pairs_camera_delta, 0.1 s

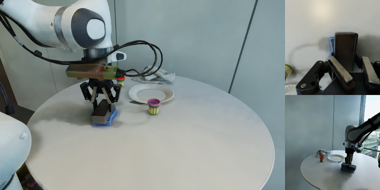R -143 49 573, -3 91 42, -99 -7 8, 53. Camera 346, 3 -90 -44

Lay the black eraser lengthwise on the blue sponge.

position x=+5 y=+0 z=+6 rotation rx=+1.1 ry=-0.5 rz=-0.2 grip=+17
